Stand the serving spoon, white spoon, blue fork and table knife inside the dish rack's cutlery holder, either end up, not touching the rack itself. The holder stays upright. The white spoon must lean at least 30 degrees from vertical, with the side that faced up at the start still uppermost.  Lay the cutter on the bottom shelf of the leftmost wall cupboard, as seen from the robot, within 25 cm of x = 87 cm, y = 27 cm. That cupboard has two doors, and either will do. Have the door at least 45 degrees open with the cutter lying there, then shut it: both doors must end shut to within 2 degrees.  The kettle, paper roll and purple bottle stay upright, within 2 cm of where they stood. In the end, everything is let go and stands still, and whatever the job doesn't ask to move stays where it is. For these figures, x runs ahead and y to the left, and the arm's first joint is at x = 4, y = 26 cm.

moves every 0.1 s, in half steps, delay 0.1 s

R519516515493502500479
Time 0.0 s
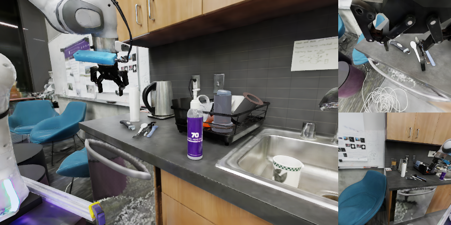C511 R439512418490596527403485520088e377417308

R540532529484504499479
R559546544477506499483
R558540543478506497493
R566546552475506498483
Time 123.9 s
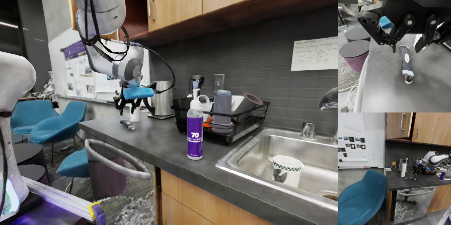C511 R444538456475590536418500443055e444438324

R517490518
R516490516
R514490514
R509494511
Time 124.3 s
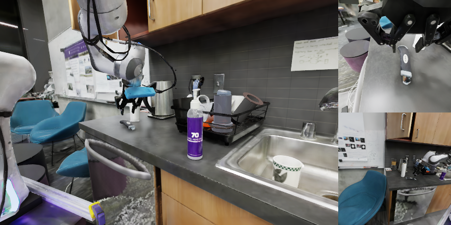C511 R445538458475590535419500442055e444438325

R504498505
hold
hold
hold
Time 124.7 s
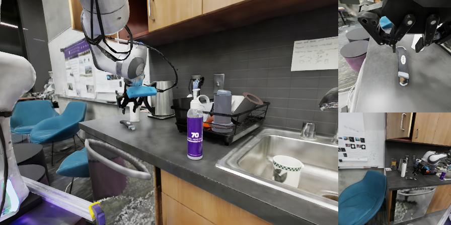C511 R446537459474590535419500441055e445439326

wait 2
R499528497
R501550496
R501562498
R501560503
R501550506505498496500
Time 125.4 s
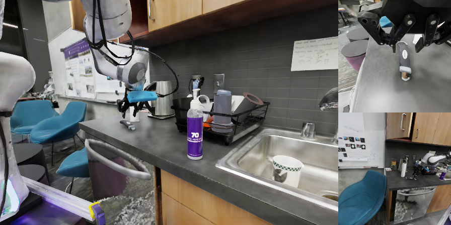C511 R446543457473590534419497441055e447440328

R502540508505498496500
R502530508505500496500
R504524508506500494500
R506520509506500494500
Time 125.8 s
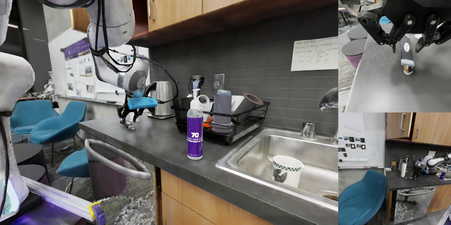C511 R445550457472590533420497441055e449442330

R506520509506500494500
R506518509505500496500
R505518511505500496500
R505512511506500494500
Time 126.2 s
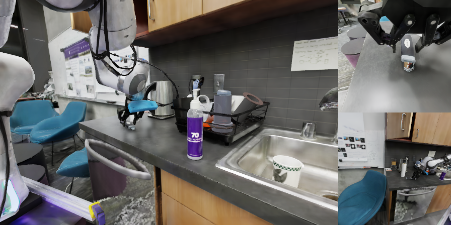C511 R445553457472590533420497441055e449443331

R507506512506502494500
R509502511506502494500
R508498510506502494500
R509498508503502495500
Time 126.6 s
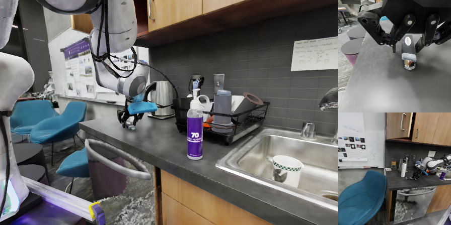C511 R445555457472590534420497440055e450443332

R508498510503502495500
R506498506
R504498505
hold
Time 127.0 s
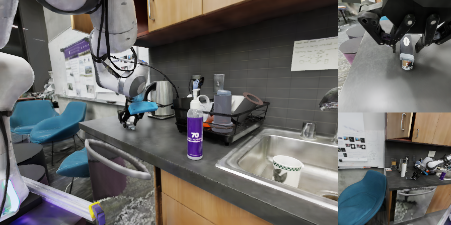C511 R446555458473590535420500440055e450443332

hold
hold
hold
hold
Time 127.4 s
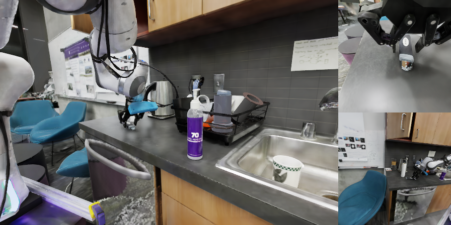C511 R446554458474590535419500441055e450443332

hold
R500500500500500500460
R500500500500500500460
R500500500500498500460
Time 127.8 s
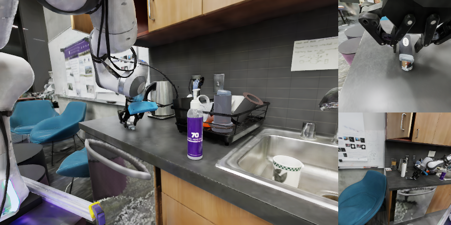C511 R446554458474590535419500441046e450443332

R500500500500498500460
R500500500500498500466
R500500500500498500466
R500500500500498500466
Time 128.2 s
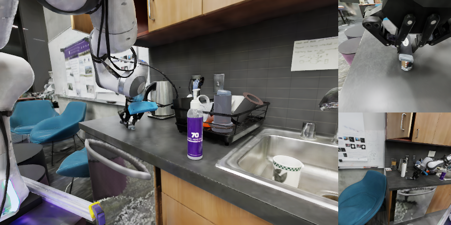C511 R446554458474590535419500441033e450443332

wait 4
R500452500
R501404498
R494362491
R489338481
